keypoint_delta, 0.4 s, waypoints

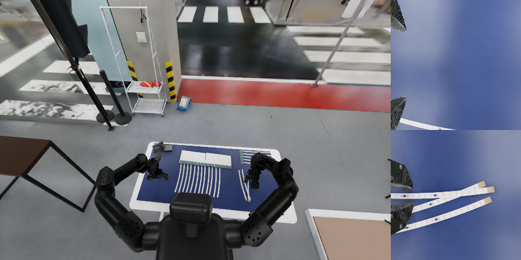R 391 1283 543, 0 100 0, -98 0 22, 21. L -294 1247 541, 0 100 0, 100 0 -3, 95. Camera 1308, -1 76 65, 100 2 0

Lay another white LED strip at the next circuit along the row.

R501511501485500505516500498 L500500500
